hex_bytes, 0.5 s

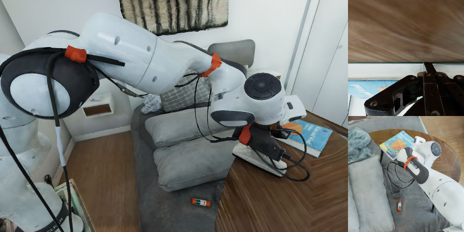R 335 402 502, 46 76 47, -66 -6 75, 0. Camera 404, -3 51 86, 100 6 0

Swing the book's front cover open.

6A77FC7327FB7947FBFFF
